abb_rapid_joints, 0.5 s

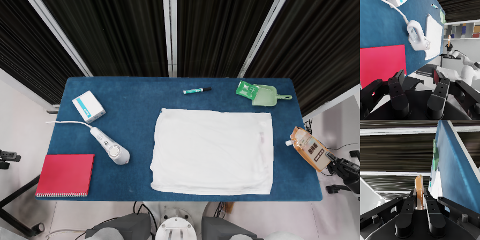R joints -92 55 22 -106 54 90 -108, 371 -599 94, 71 70 4, 3 2 -100, 10. L joints 34 31 34 -105 -36 70 34, 290 560 202, 4 -88 -48, 0 -48 88, 60. Camera 189 -5 858, 38 1 -93, 5 -100 1
T_ROB_R: MoveAbsJ [-92.2,54.5,21.8,-105.7,53.6,89.9,-107.5], vmax, fine, tool0;
T_ROB_R: g_MoveTo 10.3;
T_ROB_L: MoveAbsJ [33.6,31.4,33.7,-105.3,-35.9,69.9,34.0], vmax, fine, tool0;
T_ROB_L: g_MoveTo 59.6;

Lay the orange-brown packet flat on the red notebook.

T_ROB_R: MoveAbsJ [-93.3,43.2,25.2,-119.6,57.8,92.5,-109.4], vmax, fine, tool0;
T_ROB_R: g_MoveTo 0.1;
T_ROB_L: MoveAbsJ [28.2,24.7,33.0,-115.9,-39.4,71.1,29.4], vmax, fine, tool0;
T_ROB_L: g_MoveTo 59.2;
